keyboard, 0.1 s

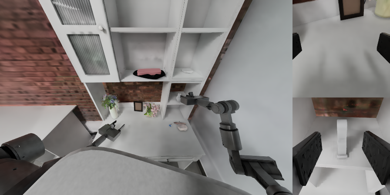R 343 435 593, -10 42 90, 99 0 11, 47. L -273 716 506, 37 30 88, 91 8 -41, 94. Base. Head 14 37. Camera 803, 0 60 80, 100 0 0

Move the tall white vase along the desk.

R> x1 L> a6 f8 w1 k1 q1
